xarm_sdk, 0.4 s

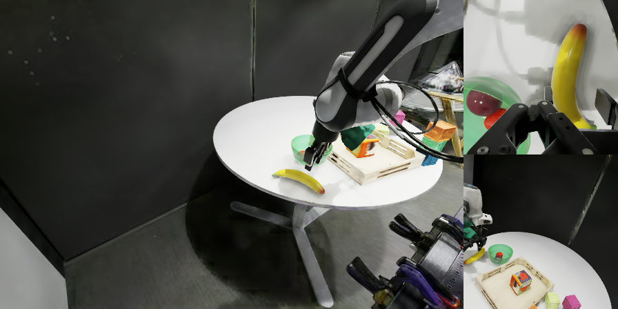R 539 -18 94, 15 1 -99, -15 99 -2, 51. Camera 198 525 542, 69 -46 -56, -57 -82 -4
arm.set_servo_cartesian([539.0, -17.8, 93.9, -179.0, 8.7, -171.2])
arm.set_gripper_position(495)

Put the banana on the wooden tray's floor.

arm.set_servo_cartesian([549.1, -17.9, 38.8, -179.1, 8.8, -171.1])
arm.set_gripper_position(500)
